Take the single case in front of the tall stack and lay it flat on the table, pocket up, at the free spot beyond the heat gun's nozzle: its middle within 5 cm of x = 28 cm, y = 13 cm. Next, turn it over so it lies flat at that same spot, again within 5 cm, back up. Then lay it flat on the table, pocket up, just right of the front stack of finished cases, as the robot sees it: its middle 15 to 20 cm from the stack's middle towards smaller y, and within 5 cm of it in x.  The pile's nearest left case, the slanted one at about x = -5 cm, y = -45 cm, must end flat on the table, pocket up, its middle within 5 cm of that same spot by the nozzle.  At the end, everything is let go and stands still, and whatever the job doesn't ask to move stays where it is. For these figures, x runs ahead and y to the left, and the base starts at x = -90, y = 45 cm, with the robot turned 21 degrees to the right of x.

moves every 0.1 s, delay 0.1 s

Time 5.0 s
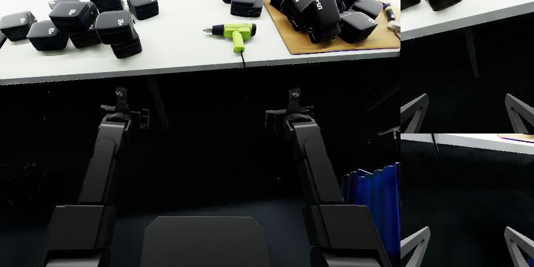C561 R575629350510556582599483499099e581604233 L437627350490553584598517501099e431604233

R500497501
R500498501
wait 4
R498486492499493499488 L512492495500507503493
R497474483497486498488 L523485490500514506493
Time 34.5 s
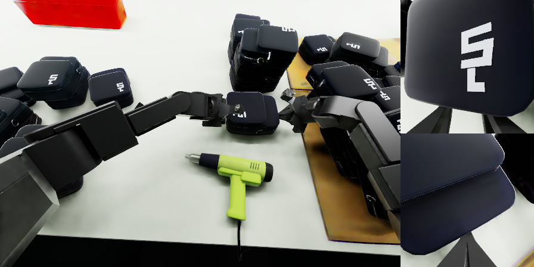C561 R569632340454577544549481585000e616587249 L525632343555574540496550413035e431577290

R485480498502498502500 L505474497501502497500
R479473496503498502500 L500471494501502497500
R481477498504497502500 L501478495501502498500
R485486499503497502500 L506486497501502498500
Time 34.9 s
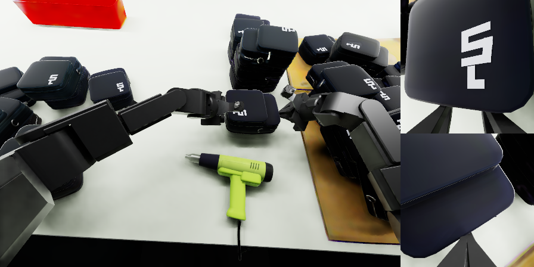C561 R567628339454577544550482585000e615588248 L523627341555574539497549413035e429576289

R489492499502498502500 L509491498
R489492499502498502500 L509491498
R489492500502498502500 L509491498
R488492500502498502500 L509491499
R488492500502498502500 L509491499
R488492500502497502500 L509492498
R488492500502497502500 L509492499
R489492499502498501500 L509491499
R489492499502498501500 L509491499
R489492500502497502500 L509491499
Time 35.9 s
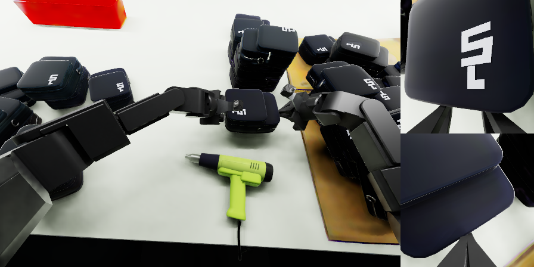C561 R567627339454577544550481584000e615588248 L522626341555574539497549413035e428576289

R489492500502497502500 L509492498
R489493499502498502500 L509492498
R489493499502498502500 L509491499
R489493499502498502500 L509491498
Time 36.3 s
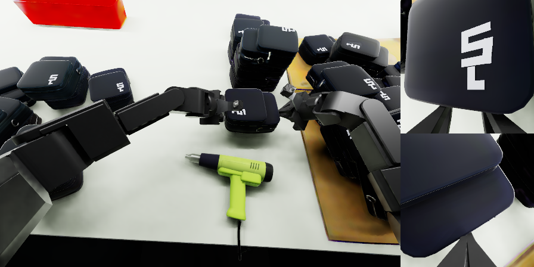C561 R567627339454577544550481584000e615588248 L522626341555574539497549413035e427576288

R489493500502498501500 L509491498
R489493500502497501500 L509491498
R477486496502496501500 L498489493
R466480492501495501500 L486487488501500498500
R450480492503492503500 L471487486501496499500
R444487493503489503500 L465492483500494499500
R439495493501487501500 L461496479500493498500
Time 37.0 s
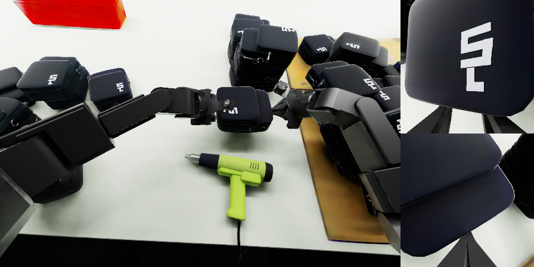C561 R557623338452577543547482586000e612590249 L513623338553573543501550414035e419575284

R436494497502486501500 L458495480500492498500
R432494498502484501500 L455494480500491498500
R432497497501484501500 L455495480501490498500
R432501497500485500500 L456496479500490498500
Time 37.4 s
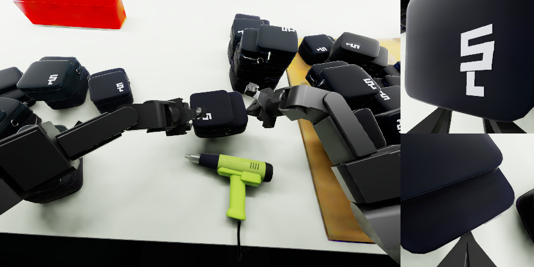C561 R536622337445576535533481593000e602593257 L492624332546573551514550415035e403575271

R432504496499485501500 L457496479500490498500
R433505496499485501500 L458496482501491498500
R435506495499486500500 L460497483501492498500
R440506494499488500500 L464497486501493498500
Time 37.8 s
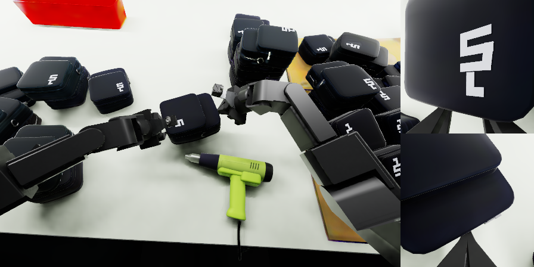C561 R513624338440576525516480597000e590594268 L471626325536573558529550418035e390571257

R444506493499489500500 L467497487501494498500
R451507493499492500500 L474496491501496498500
R456506492499494500500 L477496494
R472510492499495501500 L490500498
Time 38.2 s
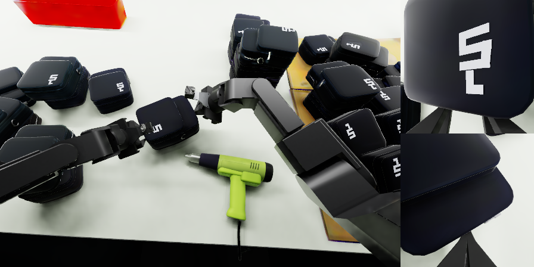C561 R495626338438576520507480598000e578593275 L455628319531573561536550421035e382565247

R483513492499496501500 L500506502
R493515493499497499500 L505509503
R496514494 L504511502
R500509496 L500507501
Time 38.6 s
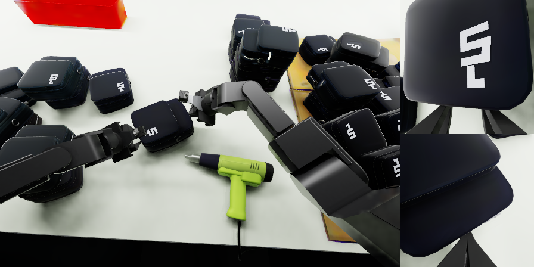C561 R492630338437575518505480598000e576592277 L452630319532573561536550421035e380563245

R506505499 L497504497
R511502502495497501500 L492501497489500495500
R515501505491496503500 L486499496477500490500
R514500509488496504500 L480494511473499490500
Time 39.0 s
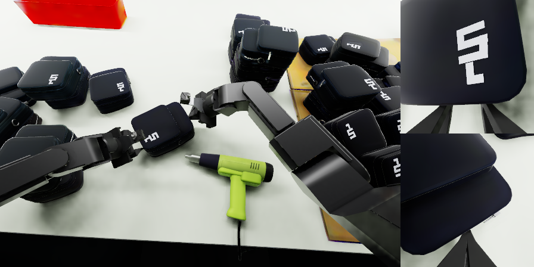C561 R492630336433573511500485599000e576591279 L454633312541578548538533414035e380562246

R515504508486497503500 L476492524469496489500
R514507509486499502500 L473497528472495492500
R513508507487500502500 L476506524475495494500
R514509507492501499500 L482511514485496498500
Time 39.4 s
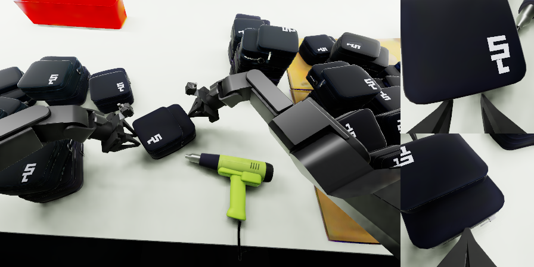C561 R492628337426567493492502600000e574585286 L453628314560580511538484409035e381558254

R514509507497502496500 L482512513496496504500
R512508504499502496500 L485506507499497504500
R511506504500502497500 L488503507500498504500
R511506503500501497500 L489503506500498504500
